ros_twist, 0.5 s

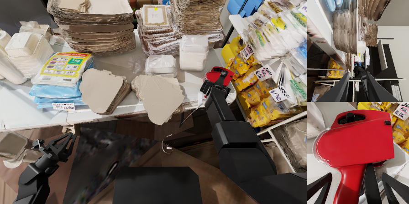R 659 -313 32, 68 -37 -63, -47 -88 0, 85. L 374 359 97, 86 -52 -1, 1 0 100, 29. Base. Camera 219 26 648, 50 0 -87, -1 -100 0

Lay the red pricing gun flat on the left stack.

right_twist: {linear: {x: -0.001, y: 0.004, z: -0.007}, angular: {x: 0.02, y: 0.01, z: 0.02}}
right_gripper: {position: 0.034}
left_twist: {linear: {x: -0.004, y: -0.003, z: -0.004}, angular: {x: -0.02, y: 0.00, z: 0.04}}
left_gripper: {position: 0.030}
cmd_vel: {linear: {x: 0.000, y: 0.000}, angular: {z: 0.000}}
